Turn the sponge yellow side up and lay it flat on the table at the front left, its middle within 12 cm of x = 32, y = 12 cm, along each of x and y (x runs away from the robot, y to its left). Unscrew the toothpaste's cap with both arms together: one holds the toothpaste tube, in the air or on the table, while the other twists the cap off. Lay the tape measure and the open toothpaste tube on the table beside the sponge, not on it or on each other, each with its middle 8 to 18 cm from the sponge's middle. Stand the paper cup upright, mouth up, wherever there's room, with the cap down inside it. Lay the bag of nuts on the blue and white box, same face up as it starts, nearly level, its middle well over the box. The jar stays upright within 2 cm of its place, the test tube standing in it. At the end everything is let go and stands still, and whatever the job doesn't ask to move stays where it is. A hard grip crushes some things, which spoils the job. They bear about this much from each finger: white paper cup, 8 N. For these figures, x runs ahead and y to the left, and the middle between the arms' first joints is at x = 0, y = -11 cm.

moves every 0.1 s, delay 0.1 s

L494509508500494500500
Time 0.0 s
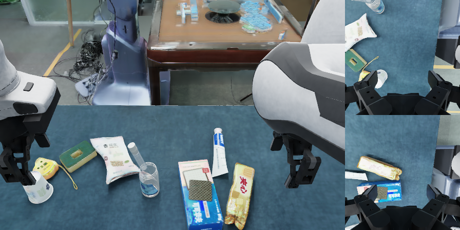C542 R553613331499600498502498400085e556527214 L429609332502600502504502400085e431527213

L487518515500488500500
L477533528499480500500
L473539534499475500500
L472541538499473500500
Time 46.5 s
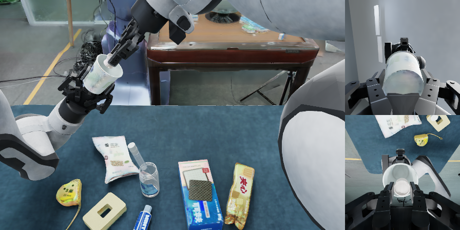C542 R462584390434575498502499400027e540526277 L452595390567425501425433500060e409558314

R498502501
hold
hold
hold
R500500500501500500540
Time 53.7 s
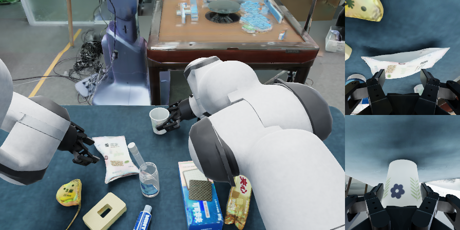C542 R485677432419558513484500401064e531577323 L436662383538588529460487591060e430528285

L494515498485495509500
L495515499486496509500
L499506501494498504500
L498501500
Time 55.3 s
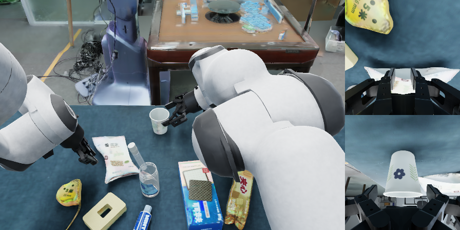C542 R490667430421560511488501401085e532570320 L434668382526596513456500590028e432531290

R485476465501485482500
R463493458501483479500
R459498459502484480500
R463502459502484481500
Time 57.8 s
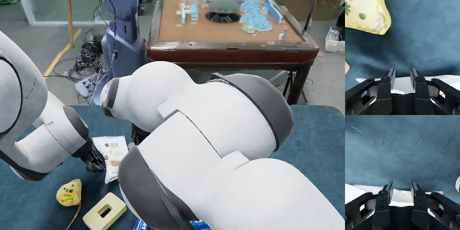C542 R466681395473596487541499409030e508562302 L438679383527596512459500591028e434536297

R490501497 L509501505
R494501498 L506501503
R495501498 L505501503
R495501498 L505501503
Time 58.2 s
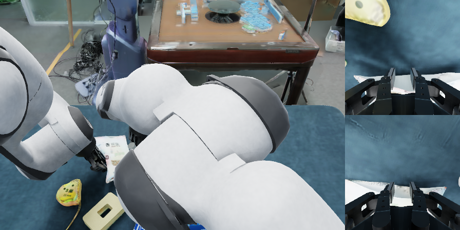C542 R464681395474596488541500409028e507562301 L439680384526596512458500591028e435536298

R495501498 L505501503
R495501498 L505500503
R495501498 L505500503
R495501498 L505500503
R495489498 L505489503
R495478497499501501500 L505478503500501499500
R497459497 L507459503499502499500
R499450496499501500500 L509450502499503499500
R511453500500502500500 L521452506499503500500
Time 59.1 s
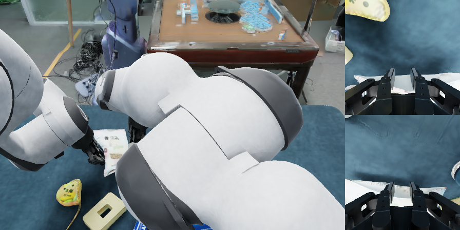C542 R465670395473596489539500408028e509557299 L440669385527596512460500592028e435533292

R522460503499503500500 L531460510499503500500
R525478504 L535477511499503500500
R519487505499501501500 L529487511
R504497500 L514497505
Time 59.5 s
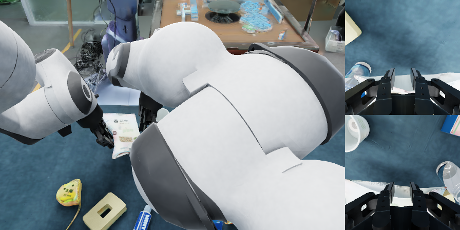C542 R475656398473596490536500407028e514549296 L450655388527596511464500593028e436528285

R497499498 L508499503
R493499497 L504499502
R493499497 L504499502
R494499497 L504499502
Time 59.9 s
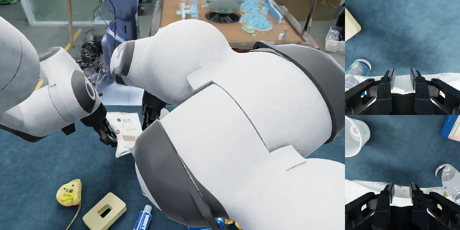C542 R477656399473596490535500406028e515549297 L451654389527596510464500593028e437529286

R494499497 L504499502
R494499497 L504499502
R494499497 L504499502
R503495500500501500500 L514495506500502500500
R513492503 L523492509
R530489509500502501500 L540489515500503499500
R539489511499502501500 L548489518499504499500
R543489511499503501500 L553490519499504500500
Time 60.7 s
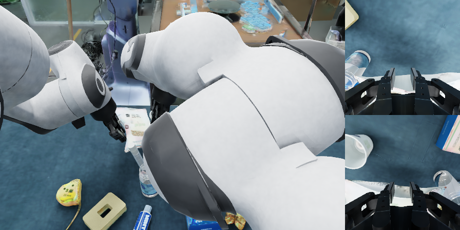C542 R486653402473596491532500405028e518547297 L461651393528596510467500594028e439530287

R541489509499503501500 L551490517499503500500
R540491501500503501500 L550492509500504500500
R542493494499504501500 L552494502500505500500
R539496479500504500500 L549498488499505500500
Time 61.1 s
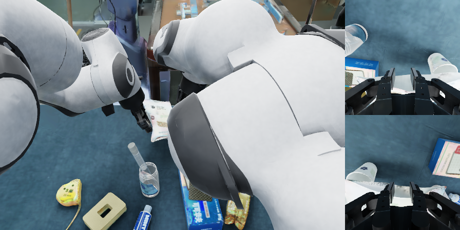C542 R507649406472596492527500404028e525544298 L481648398528596508473500596028e444532290

R534499469500504501500e522474480 L544501477499504500500
R522504457500504501500e522470471 L532505465500504500500
R516506452500503501500 L526506459501504500500
R508508449500503500500 L518508455501503499500
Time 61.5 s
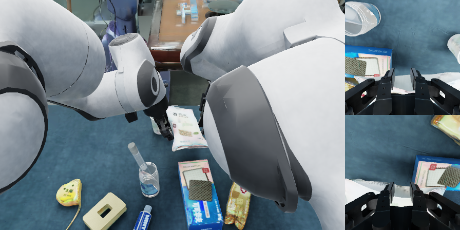C542 R523650393472596494520499402028e533535291 L496649387528596505480501598028e447531287

R504509448501503500500 L514509454500503499500
R503509447500503501500 L512509453501503499500
R504509447500503501500 L513509453501503499500
R504512449500503500500 L514512455501504499500
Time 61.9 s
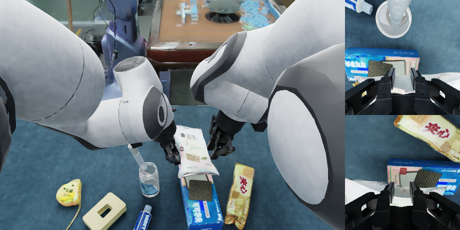C542 R527655372471596495515500401028e542526279 L501653368528596504484501599028e446527278

R502515450500504500500 L512515456500505499500
R500524463 L510523467
R499529475 L509529477
R497526492 L507526492
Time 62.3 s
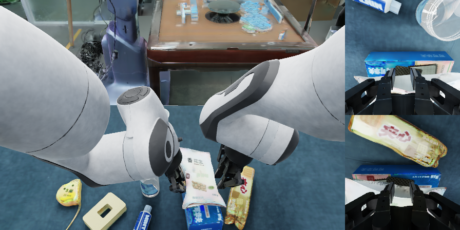C542 R531663354471596496511499401028e550523271 L504662351529596502489501599028e447525274

R496520499 L506519499
R495507503 L505506504
R495503502 L505501503
R495500501 L505500502
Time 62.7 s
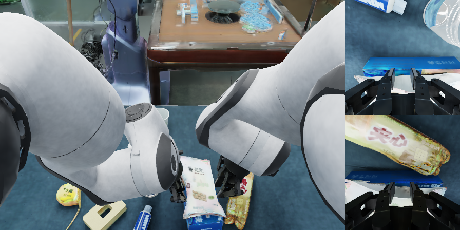C542 R531669353471596497511500401028e544525275 L504668350529596502489501599028e450527278

R496500500 L505500502
R496500500 L505500502
R496500500 L505500502
R496500500 L505500502
R496500500 L505500502
R507498501500499500540 L494497501500500500540
R518496502500499500540 L483495500500500500540
R519473502500500501540 L482473499500500500540
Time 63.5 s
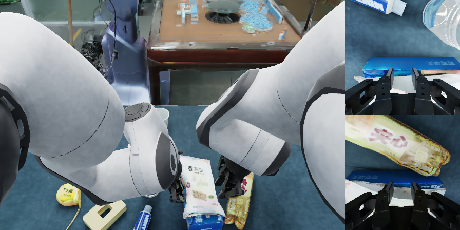C542 R532669353472596497511500401036e546524274 L502668350529596503489500599036e449527276

R512452501500500501540 L488453498500500500540
R510440500500500501535 L490441498500500500535
R517447499499500499526 L483447496499500501526
R525453500498500499517 L476454497499500501517
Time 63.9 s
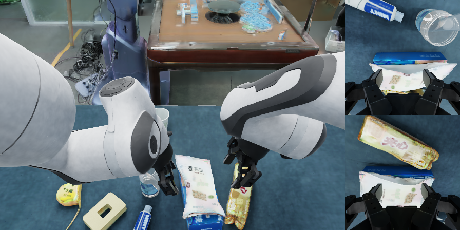C542 R538651354470595498511501401073e563521261 L497649349530595504489500599073e439521262

R522451502499500499508 L477452498499500501507
R517462500 L482464498
R512475499 L487476498
R505492499 L495492500
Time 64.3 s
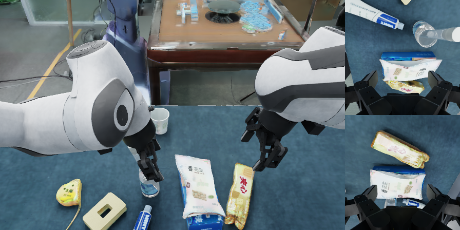C542 R546633355470595498511501401085e574521249 L489632348530595503489500599085e431519249

R502498500 L498498500
hold
hold
hold
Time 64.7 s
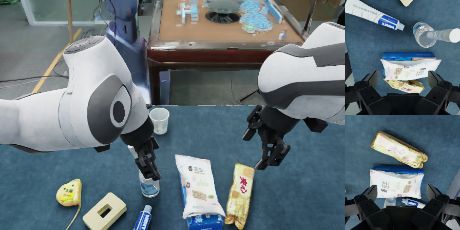C542 R547632355471596497511500401085e574521248 L488630348529596503489501599085e430519247

hold
hold
hold
hold
hold
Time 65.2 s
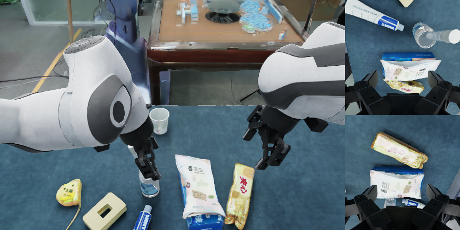C542 R547632355471596497511500401085e574521248 L488631348529596503489501599085e430519247

hold
hold
hold
hold
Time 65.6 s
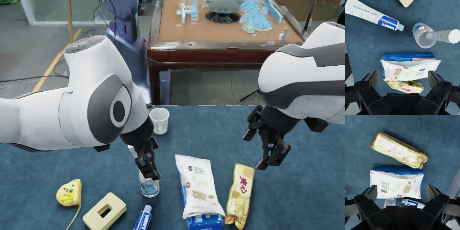C542 R547632355471596497511500401085e574521248 L488631348529596503489501599085e430519248

hold
hold
hold
hold
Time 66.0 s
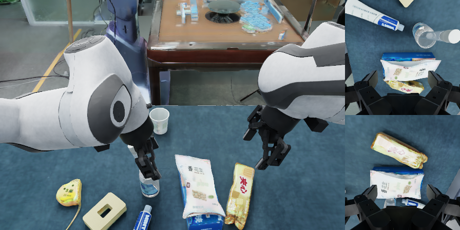C542 R547632355471596497511500401085e574521249 L488631348529596503489501599085e430519248

hold
hold
hold
hold
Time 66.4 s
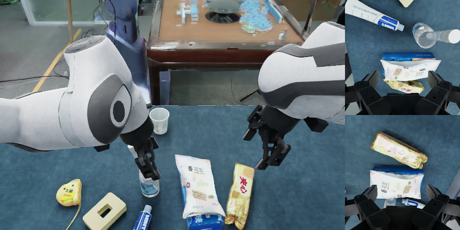C542 R547632355471596497511500401085e574521249 L488631348529596503489501599085e430519248

done
